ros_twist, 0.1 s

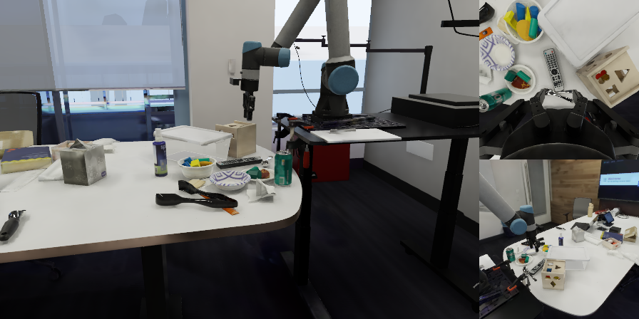R 404 50 210, 6 1 -100, -1 -100 -1, 62. Camera 712 1554 478, -17 -94 -29, -98 18 -1

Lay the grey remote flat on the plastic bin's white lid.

twist: {linear: {x: 0.058, y: 0.034, z: -0.213}, angular: {x: -0.02, y: -0.09, z: 0.53}}
gripper: {position: 0.062}
